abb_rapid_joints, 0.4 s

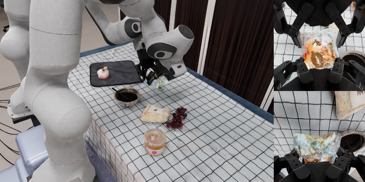R joints 11 15 6 -130 44 143 22, 507 -33 117, -3 45 -89, -100 -6 0, 85. L joints -24 16 3 -130 -51 147 64, 503 3 111, 2 -45 -89, -100 -5 1, 59. Camera -56 -743 701, 43 69 -58, 84 -54 0
T_ROB_R: MoveAbsJ [10.8,14.9,5.9,-129.9,43.8,142.9,21.9], vmax, fine, tool0;
T_ROB_R: g_MoveTo 84.8;
T_ROB_L: MoveAbsJ [-23.6,15.7,2.7,-130.5,-51.4,146.9,64.3], vmax, fine, tool0;
T_ROB_L: g_MoveTo 58.8;

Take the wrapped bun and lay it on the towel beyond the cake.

T_ROB_R: MoveAbsJ [5.9,3.2,0.3,-132.6,36.8,130.9,21.9], vmax, fine, tool0;
T_ROB_R: g_MoveTo 85.0;
T_ROB_L: MoveAbsJ [-19.5,14.3,4.3,-132.7,-50.9,144.9,69.1], vmax, fine, tool0;
T_ROB_L: g_MoveTo 59.0;
